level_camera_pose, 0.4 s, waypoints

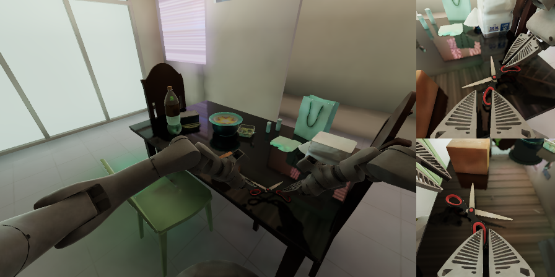R 331 594 517, -40 82 42, 72 0 69, 8. L 175 554 526, 62 71 33, 47 0 -88, 29. Base. Camera 639, -1 52 86, 100 2 0
R583648379460582542572500569008 L544638382562571533547500412029 B500500500

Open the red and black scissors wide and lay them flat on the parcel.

R583648379460582541572500570000 L538636369562571533547500412029
